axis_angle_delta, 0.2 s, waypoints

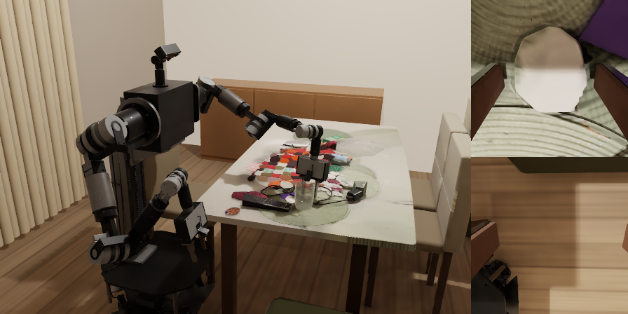R 394 -468 18, 21 2 -98, 0 -100 -2, 74. L 667 148 22, -5 -13 -99, -95 30 1, 56. Camera 954 -1610 839, -33 88 -34, 94 35 0

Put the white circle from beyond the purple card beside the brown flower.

left position: 0.0 0.0 -0.1; rotation: -0.14 -0.38 -0.92 0.1; gripper: 5.5
